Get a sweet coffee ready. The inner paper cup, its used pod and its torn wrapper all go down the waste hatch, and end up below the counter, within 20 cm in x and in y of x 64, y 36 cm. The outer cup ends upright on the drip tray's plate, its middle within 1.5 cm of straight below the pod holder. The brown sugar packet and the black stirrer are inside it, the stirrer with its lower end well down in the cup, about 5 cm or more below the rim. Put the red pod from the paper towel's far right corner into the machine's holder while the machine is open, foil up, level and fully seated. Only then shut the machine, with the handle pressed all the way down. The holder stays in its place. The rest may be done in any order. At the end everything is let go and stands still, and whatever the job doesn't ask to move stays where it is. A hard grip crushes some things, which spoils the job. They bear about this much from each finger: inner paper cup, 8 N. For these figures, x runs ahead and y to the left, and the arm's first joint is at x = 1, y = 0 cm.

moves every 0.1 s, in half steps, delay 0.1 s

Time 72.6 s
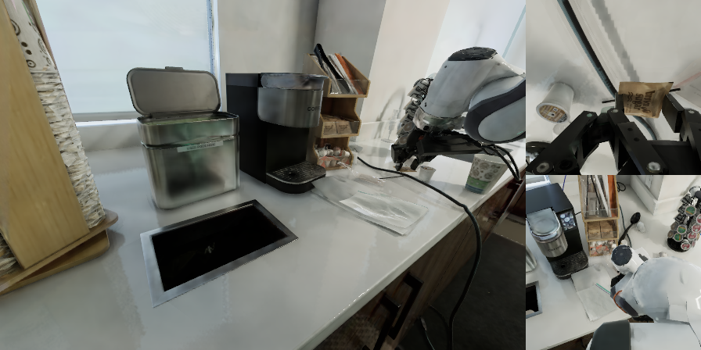C525 R621563408515590541401513507044e637436296

R563432459464460472490
R560430467464460472490
R559430471464460472490
R559432473464460474490
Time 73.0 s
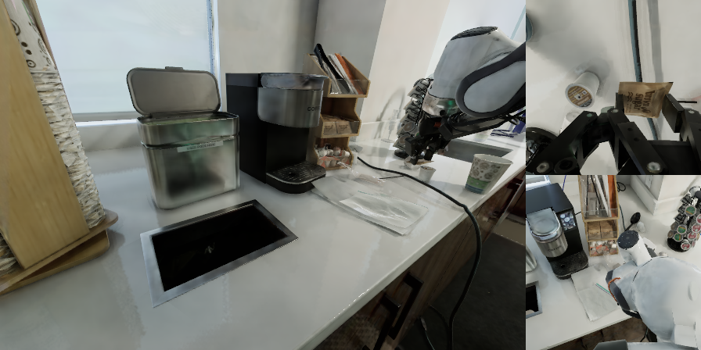C525 R629556406522593530405527486044e638433291

R557434472462460474490
R557436472461462476490
R557438472461462478490
R559440475459462479490
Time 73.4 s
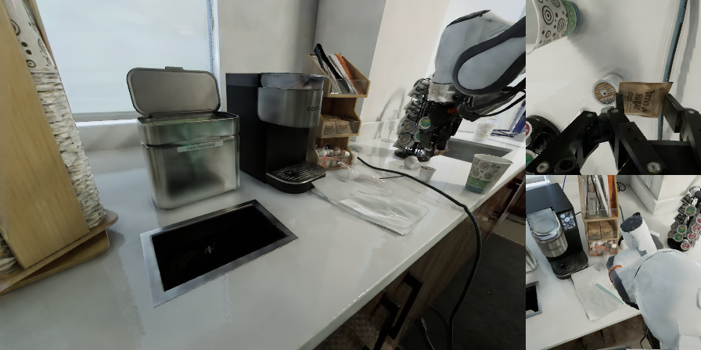C525 R638548405530593519414536463044e638433289

R561442475459462479490
R565444476456464481490
R566450478456464481490
R573456483454464483490
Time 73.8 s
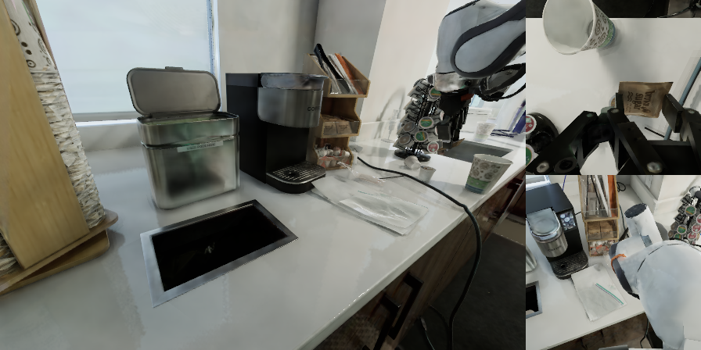C525 R647541404539592509427537443044e638433290

R579462486454464483490
R589470488452466484490
R597476489450468486490
R599486489449474490490
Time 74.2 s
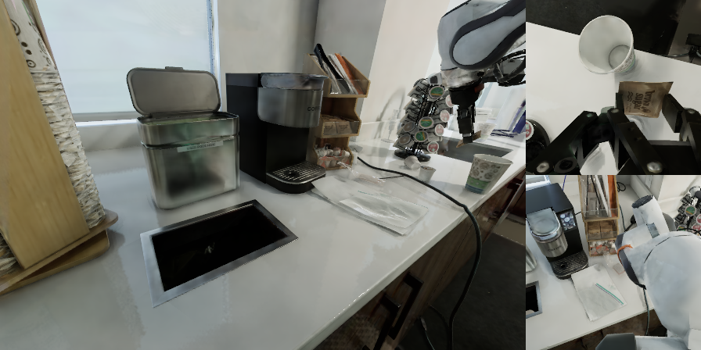C525 R660536403548588497443528423044e639435294

R595492490453480493490
R582496493458484495490
R554496492470488497490
R540494490474490500490
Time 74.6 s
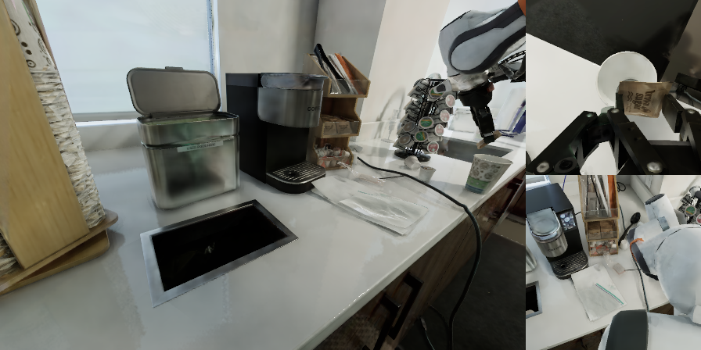C525 R672537403553584486450517415044e641437300

R534490487476492500490
R533486485476492500490
R532486487478494501490
R528488486480494501490
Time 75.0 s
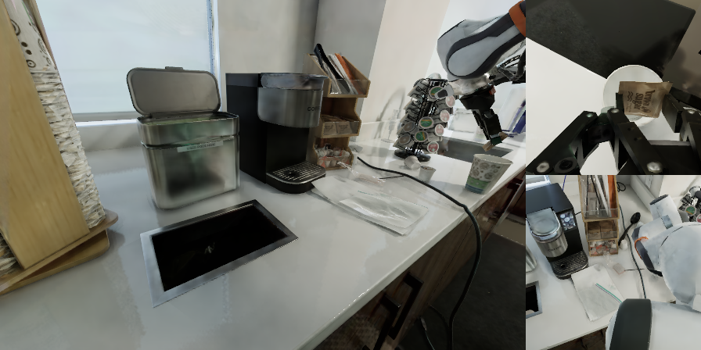C525 R678538403555581480454510412044e642440305

R525488486481496503490
R523488485483496503490
R521486485483496503490
R521486485483496503490
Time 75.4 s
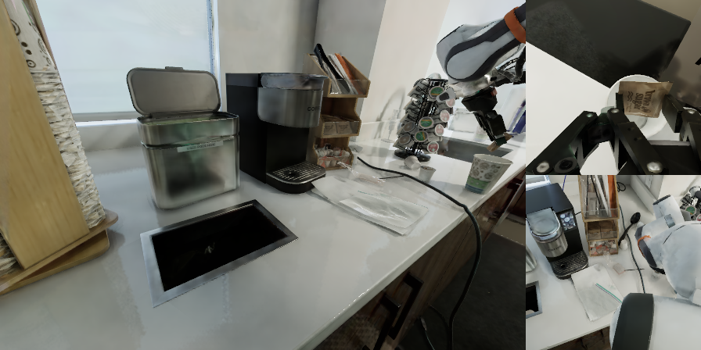C525 R681538404556580477455506411044e642441307

R515486484486496502490
R508484485490498502490
R504484485491498505490
R500484484491498505490
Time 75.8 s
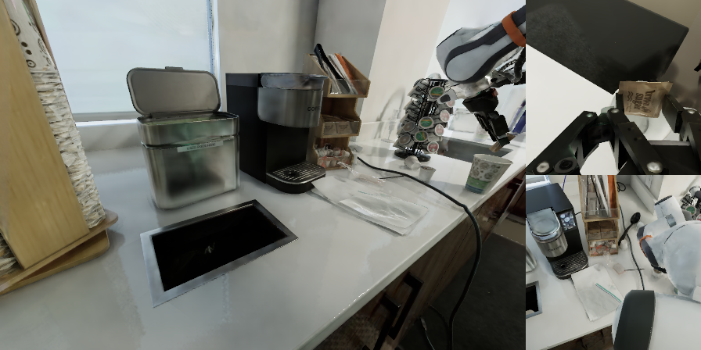C525 R683539404557579476456504410044e643442309

R501482482491500505490
R501484482491500505490
R500486486493500505490
R496492489497500506490
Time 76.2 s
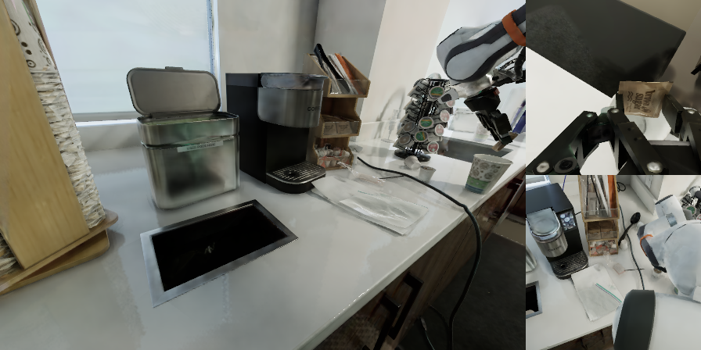C525 R684537403557578474457502410044e643442309

R493496491
R491498493
R493496493
R495496493
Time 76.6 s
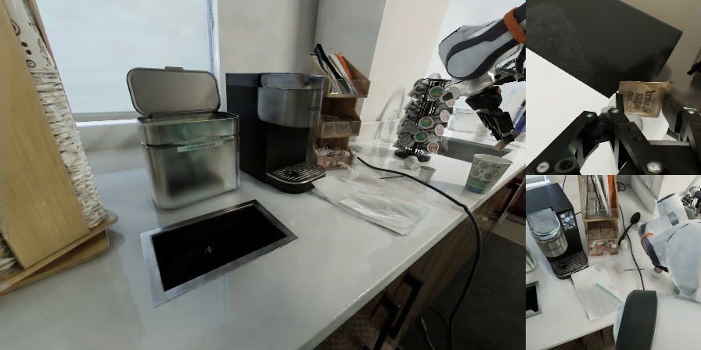C525 R684537402555579473457500410044e643442308

R499498496
R501500496
R501504494
R501504494
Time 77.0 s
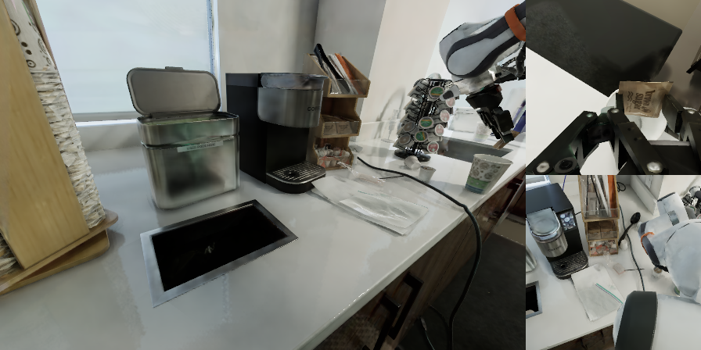C525 R684536402555579473456500410044e643442308

R501504496
hold
hold
hold
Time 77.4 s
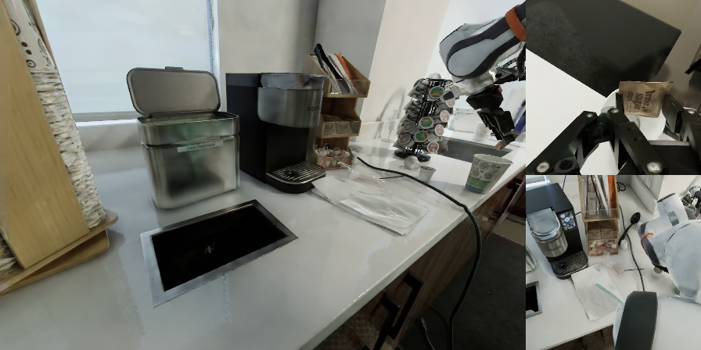C525 R684536401555579473456499410044e643442308

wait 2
R499526504
R499548506
R501548506
R503556509
R504556511
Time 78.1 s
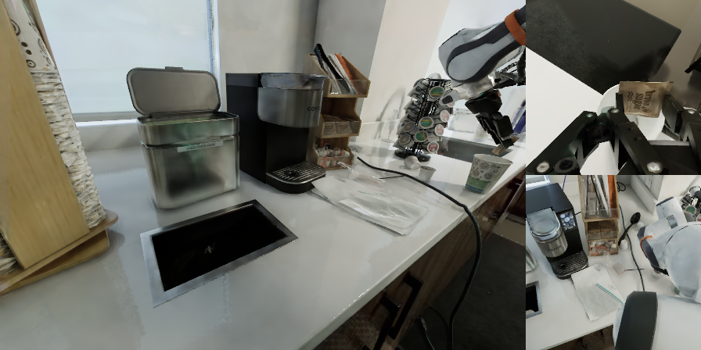C525 R683540400555579473457499410044e643442308

R506556513
R506542513
R508538515
R508532515
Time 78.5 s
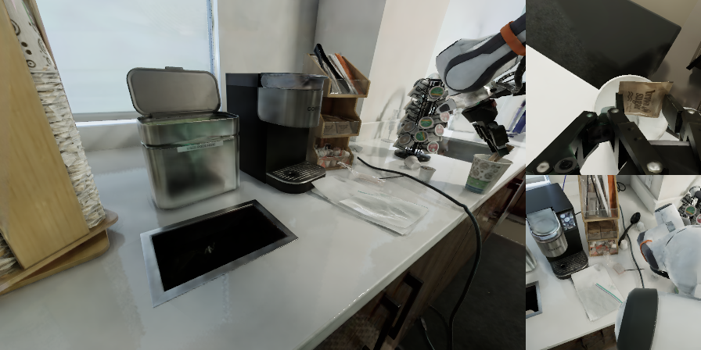C525 R683546400554580473457498410044e644443310

R508532515
R508532515
R508532513
R510532514
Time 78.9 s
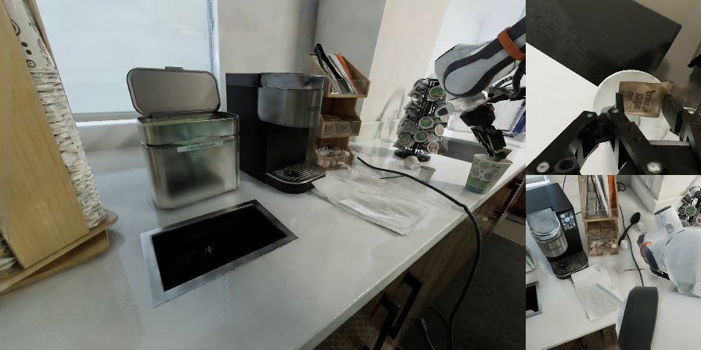C525 R682549400554580472457498410044e644444311

R510528514
R510522516503500494490
R510516516503500494490
R510512516503500494490
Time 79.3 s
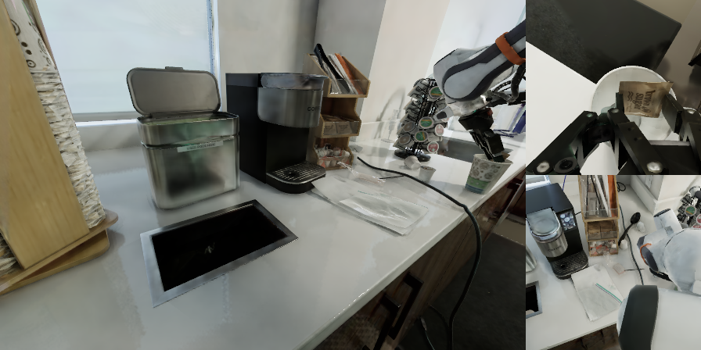C525 R682552400553580472457498410044e644445312

R510510516503500494490
R510510516503500494490
R508510513
R506508511
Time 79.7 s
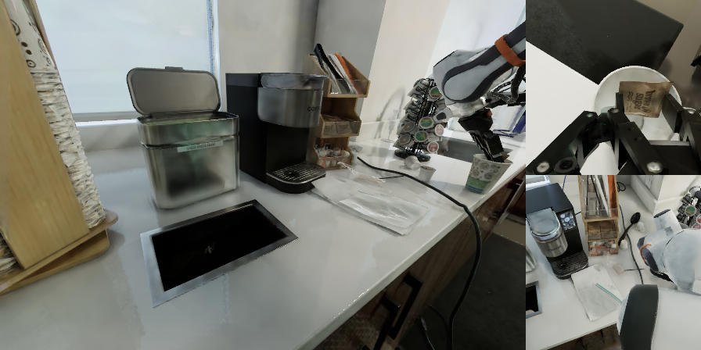C525 R683553401554579473457499410044e644445312

R502502510
R501498508
R499494508
R497496504
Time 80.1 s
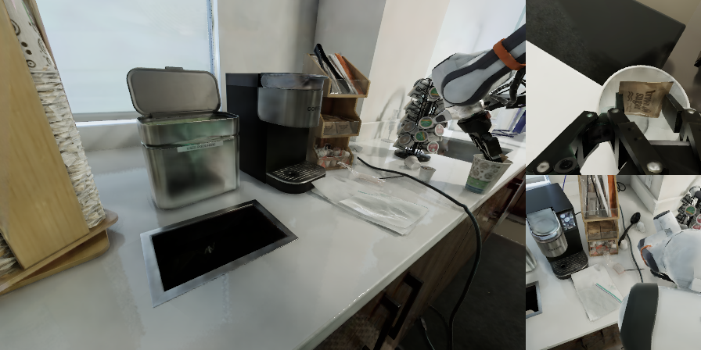C525 R684554402555579473457500410044e644446313

hold
hold
hold
hold
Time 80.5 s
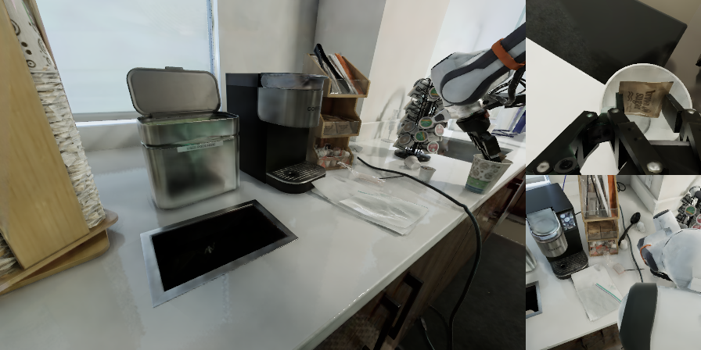C525 R684554402555579474457500410044e644446313

hold
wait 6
R498498500500500500514
R498498500500500500506
R500498500500500500506
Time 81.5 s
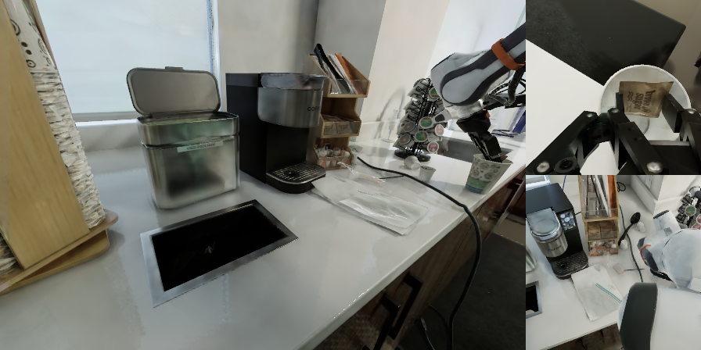C525 R684554402555579473457500410048e644446314

hold
hold
hold
hold
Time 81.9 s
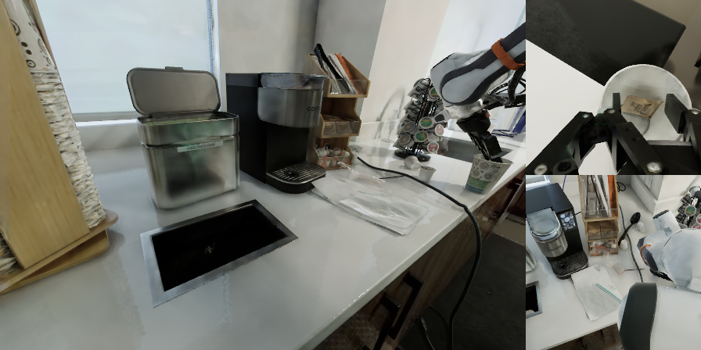C525 R684553402555579473457500410050e644446314

hold
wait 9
R481462507500496502476
R464424513499490504476
R434434520499482508480
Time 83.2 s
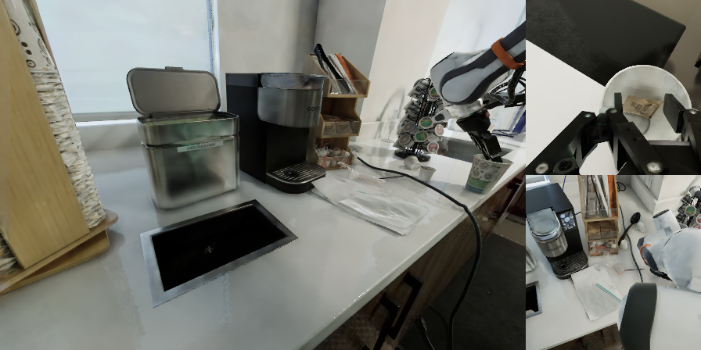C525 R683552403556579473457500410042e643446313

R411458523500474510489
R399490523500468512500
R419510514498474512500
R421522512498472512500
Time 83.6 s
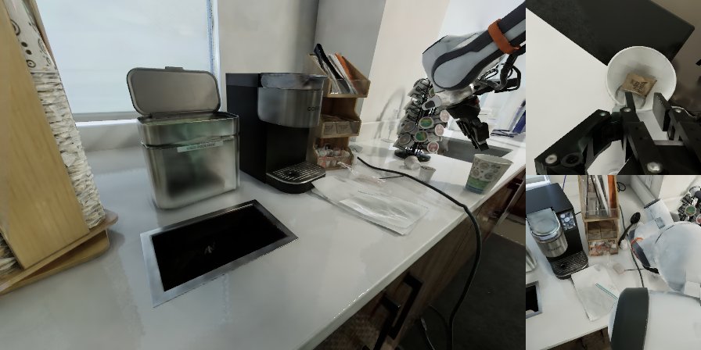C525 R672544407556580480467499406026e641444311

R421526516500470514500
R412530521501466516500
R427526515502472514500
R423526514502472514500
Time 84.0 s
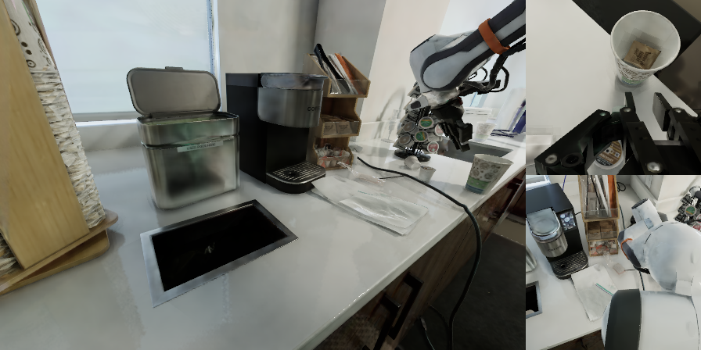C525 R661547410555583486480497402026e639444311

R419528516502470514500
R408532518501466516500
R425528513502472514500
R423532510502472514500
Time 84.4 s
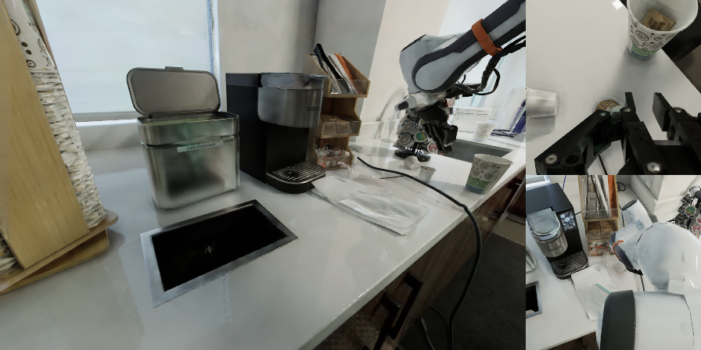C525 R650549413552585494493497400026e637444310

R419536512501470516500
R409542512499466518500
R426536509500472514500
R424542506500472514500
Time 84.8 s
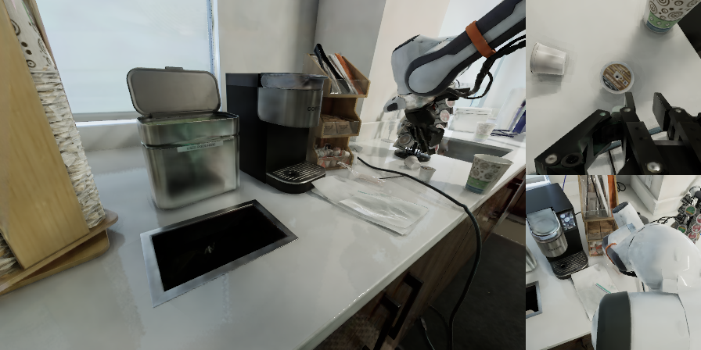C525 R639553415548588500506497400026e635444310

R420546508500470516500
R414552507499468518500
R426546505500472516500
R433542502500476514500
